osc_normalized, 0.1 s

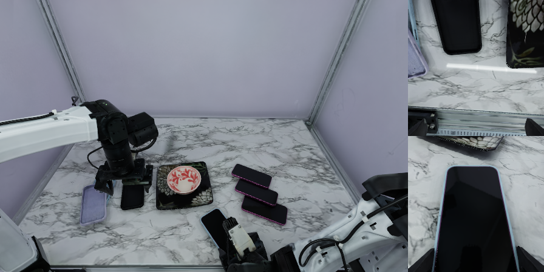R 98 -92 18, 72 37 -59, 51 -86 8, 75. L 191 200 149, -1 1 -100, 10 -99 -1, 94. Camera -175 0 652, 77 -1 -64, 0 -100 2

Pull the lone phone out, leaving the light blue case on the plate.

[0.000, -0.003, 0.088, -0.006, 0.001, 0.006, -0.16, 0.000, 0.000, 0.000, 0.000, 0.000, 0.000, -0.99]
